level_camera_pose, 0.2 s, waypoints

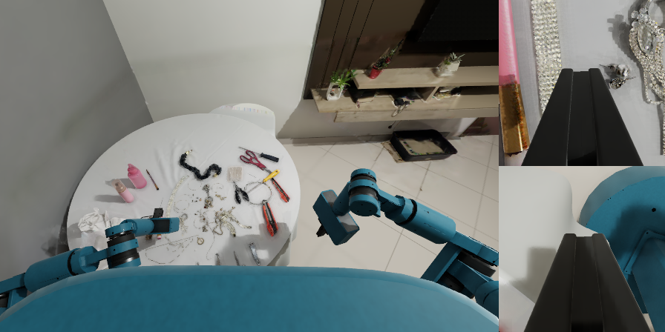R 251 715 302, -10 99 -4, 31 -1 -95, 0. L -303 746 347, -1 89 46, 100 -1 5, 0. Base. Head 0 50. Camera 803, 0 76 64, 100 -1 0
R563679326490599496531499405000 L424686337499589546600499505000 B500500500 E500500

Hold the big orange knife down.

R551679331481598493529499404000 L435685339509585552598500483000 B500500499
